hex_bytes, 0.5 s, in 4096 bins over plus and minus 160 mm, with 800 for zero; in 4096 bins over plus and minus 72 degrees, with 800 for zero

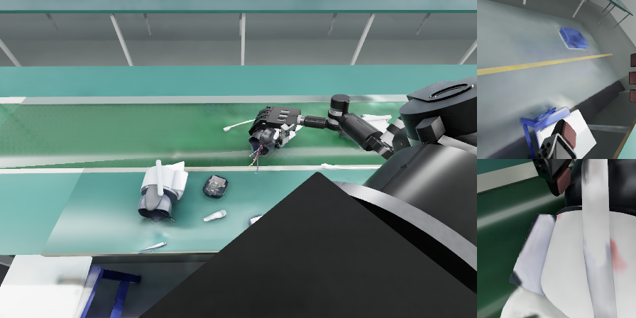R 169 821 779, -71 54 -45, -28 38 88, 90, tips -46 81 165, 22 191 212, 15 213 184, 12 230 153. L -661 682 -72, -36 65 66, 86 -4 51, 117, tips -33 -92 163, 54 -218 212, 49 -244 186, 46 -262 154. Base. Head -40 52. Camera 908, 0 78 62, 100 -1 0

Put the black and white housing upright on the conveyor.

8087FB7E67FF7FC7FD3AF80080080080080080080080080080080080080080080080080080009F800800800800800800800800800800800800800800800800800
